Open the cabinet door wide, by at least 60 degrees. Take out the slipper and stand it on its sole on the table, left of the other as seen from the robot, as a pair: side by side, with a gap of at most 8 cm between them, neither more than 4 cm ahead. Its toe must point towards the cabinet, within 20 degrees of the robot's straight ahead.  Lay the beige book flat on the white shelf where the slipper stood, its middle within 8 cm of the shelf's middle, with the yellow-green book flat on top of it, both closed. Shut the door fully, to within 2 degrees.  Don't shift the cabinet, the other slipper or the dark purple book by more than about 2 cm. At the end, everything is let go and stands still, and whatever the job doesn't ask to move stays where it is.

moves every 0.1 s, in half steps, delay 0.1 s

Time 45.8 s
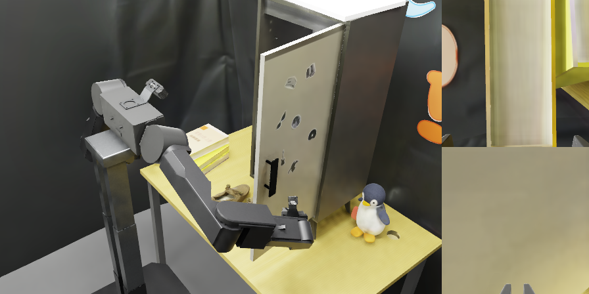C534 R554758535489520597599500511007e505703468 L433822724595501530499600501068e357772662

L546504504
L550502509
L549504511
L528506503
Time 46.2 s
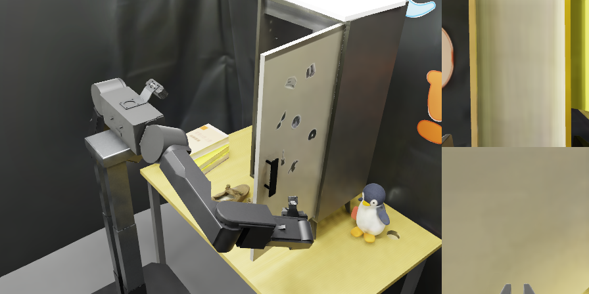C534 R554758535489520597599500511007e505703468 L444822727595501531498600500068e363774665

L511508495
L499510492
L499508492
L499508492499500502460
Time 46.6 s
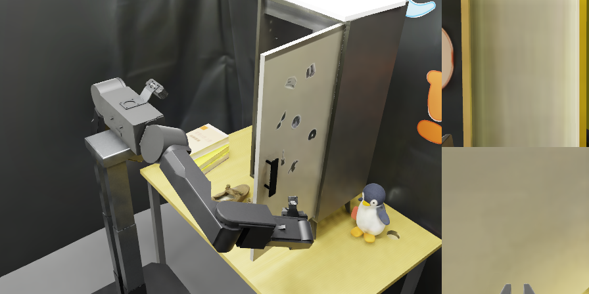C534 R554758535489520597599500511007e505703468 L446822728595501531499600500068e366774666

L499508492499502502460
L499506492500502500460
L497500498500500500460
L498498499500500500460
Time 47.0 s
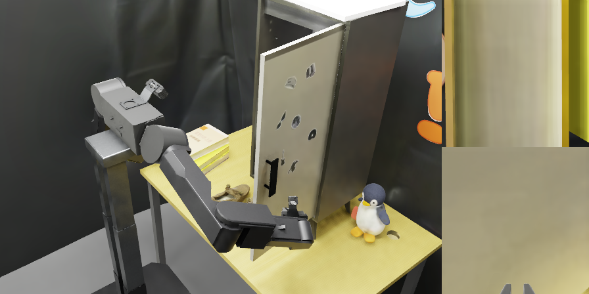C534 R554758535489520597599500511007e505703468 L446823727595502531498600499044e366774666

L498498499500500500460
L500470500502500497490
L500446500504500495490
L500426497506502492490
